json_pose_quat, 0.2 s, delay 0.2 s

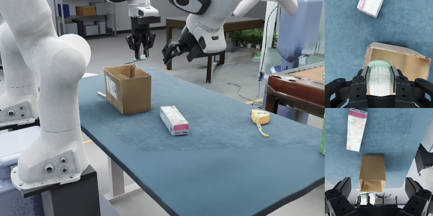R 354 -339 305, 4 71 -70, -100 6 0, 76. L 446 40 243, 0 -4 -100, -100 -5 0, 30. Camera -253 -1166 539, 52 78 -36, 83 -55 -1
{"right": {"position": [0.354, -0.339, 0.305], "rotation": [0.279, -0.632, 0.673, 0.264], "gripper": 0.076}, "left": {"position": [0.446, 0.040, 0.243], "rotation": [0.014, 0.726, -0.688, 0.015], "gripper": 0.030}}

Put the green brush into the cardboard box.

{"right": {"position": [0.354, -0.339, 0.306]}, "left": {"position": [0.410, 0.058, 0.245], "rotation": [0.029, 0.758, -0.651, 0.034], "gripper": 0.000}}
